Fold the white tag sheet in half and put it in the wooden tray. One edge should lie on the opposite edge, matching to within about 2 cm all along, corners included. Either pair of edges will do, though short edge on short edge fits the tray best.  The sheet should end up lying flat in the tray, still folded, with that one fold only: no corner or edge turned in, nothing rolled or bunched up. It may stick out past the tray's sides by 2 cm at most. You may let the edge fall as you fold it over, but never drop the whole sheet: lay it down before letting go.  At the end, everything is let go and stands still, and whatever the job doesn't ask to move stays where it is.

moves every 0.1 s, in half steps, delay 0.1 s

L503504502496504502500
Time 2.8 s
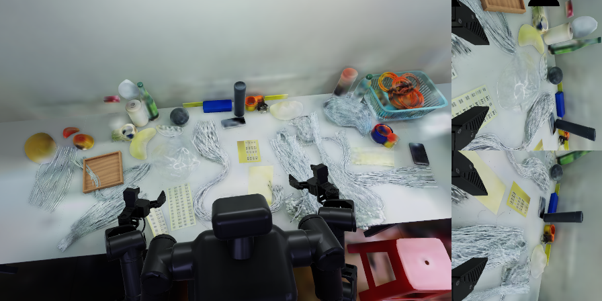C559 R579767382469557576592497539108e589756256 L409774364510559580599502486108e424756238

L508506506492510507500
L516512509487518511491
L522518511485524514491
L522518514481528516486
L522520514481528516490
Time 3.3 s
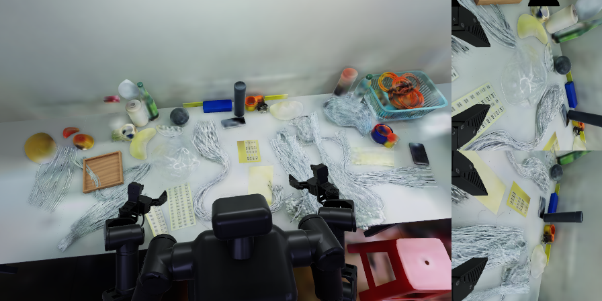C559 R579767382469557576592497539108e589756256 L412777366515568572596508472101e412752242

L523518517481528516488
L523522512480528517491
L522518514480528517488
L523520512481528516491
L522520514481528516488
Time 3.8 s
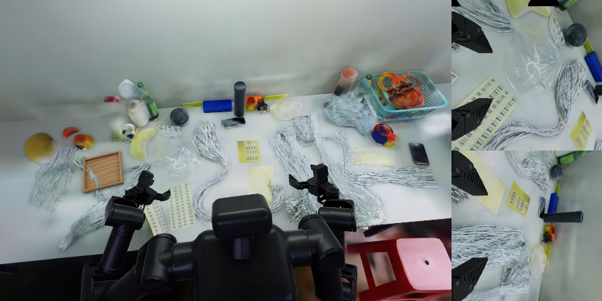C559 R579767382469557576592497539108e589756256 L418782369520582554584515447084e392741258

L522520514481528516491
L521518515480526517488
L522520514480526517492
L521518515481528516488
L518518516481528516491e490454584
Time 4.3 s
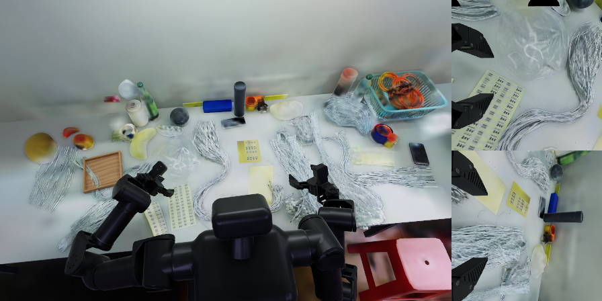C559 R579767382469557576592497539108e589756256 L424787372518592534566514426068e382728278

L518518516481528519488
L518518516481528519491
L524518515481528516488
L519516514484524515491
L513510509490516510494
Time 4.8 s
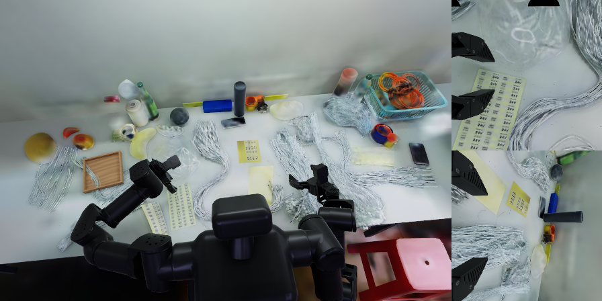C559 R579767382469557576592497539108e589756256 L428791375510598514544508411052e383722297

L510508507491512508492
L507508508491512508493
L510510507490514507495
L508508506492512507500
L506506505495508504500
